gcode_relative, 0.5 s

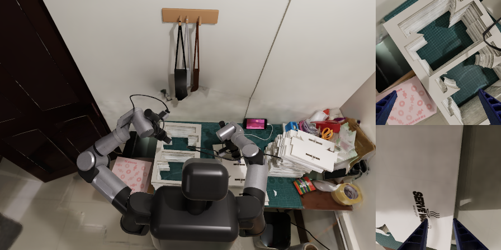R 419 -307 48, -25 -33 -91, 97 -1 -26, 32. L 412 173 343, 35 -24 -91, -57 -82 0, 103. Camera -186 34 1368, 55 0 -84, 3 -100 2

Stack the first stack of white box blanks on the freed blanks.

T1 G91 G1 X0.0 Y0.1 Z1.9 A0.0 B0.0 C0.0 S42.5
T2 G91 G1 X0.0 Y0.0 Z0.0 A0.0 B0.0 C0.0 S103.2
